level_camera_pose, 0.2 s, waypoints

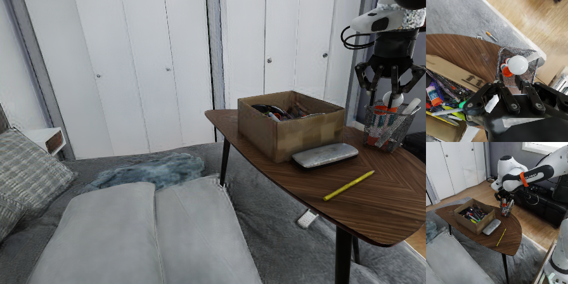R 403 194 605, 10 99 12, 75 1 -67, 35. Camera 319, -2 42 91, 100 5 0
R601548401510599512575501433035

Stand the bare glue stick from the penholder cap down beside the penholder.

R601550401510599511574500433034
